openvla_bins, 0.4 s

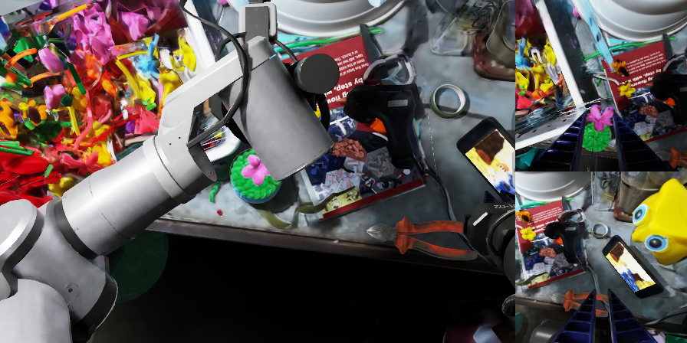R 294 30 904, -4 -42 90, 100 -6 1, 17. L 6 -92 942, -1 -16 99, 100 -3 0, 37. Camera 1062, 0 -17 -98

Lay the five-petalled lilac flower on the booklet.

128 128 128 128 128 128 44 194 150 157 128 127 131 84
